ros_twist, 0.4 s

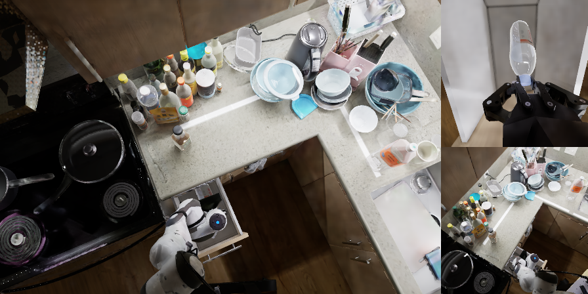R 495 29 -226, 11 6 -99, 30 -95 -3, 30. Camera 444 6 1464, 23 -2 -97, -7 -100 1

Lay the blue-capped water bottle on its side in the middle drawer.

twist: {linear: {x: -0.063, y: -0.019, z: -0.087}, angular: {x: -0.06, y: 0.17, z: 0.04}}
gripper: {position: 0.000}
